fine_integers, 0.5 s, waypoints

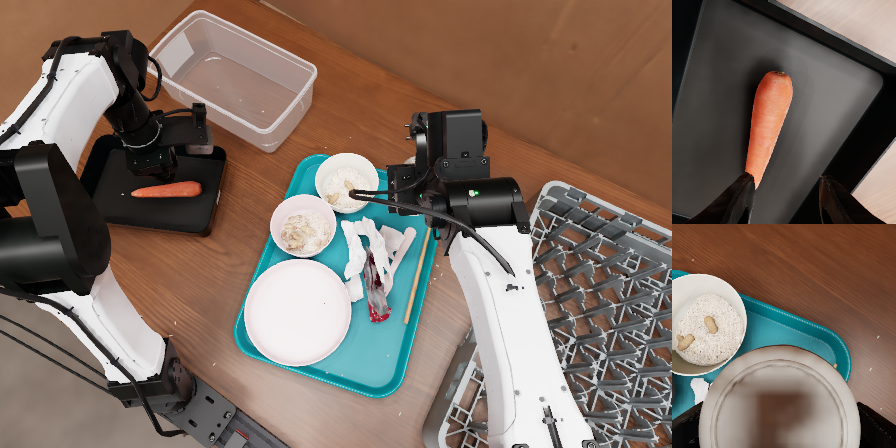R 457 90 186, 44 35 -83, 61 -79 -1, 64. L 279 478 120, -3 -2 -100, -64 -77 4, 29. Camera 133 27 773, 31 21 -93, 55 -84 -1
45708,9034,18604,-26777,-9102,-8200,6403,27937,47796,11980,29231,-10638,-400,2860

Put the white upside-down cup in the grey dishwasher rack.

45670,540,22530,-27492,-6613,-9218,5922,29766,42419,13649,30765,-6624,473,2802
